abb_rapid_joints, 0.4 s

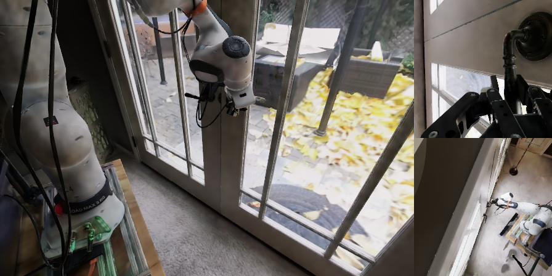R joints 13 6 -7 -135 66 155 11, 582 87 160, 40 42 -82, 77 34 55, 28. Camera 100 -509 564, 40 71 -58, 86 -51 -3
MoveAbsJ [12.5,6.4,-7.0,-134.7,65.7,155.2,11.0], vmax, fine, tool0;
g_MoveTo 27.6;

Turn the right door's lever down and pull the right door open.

MoveAbsJ [9.1,10.3,-8.2,-131.1,71.7,144.2,6.2], vmax, fine, tool0;
g_MoveTo 0.0;
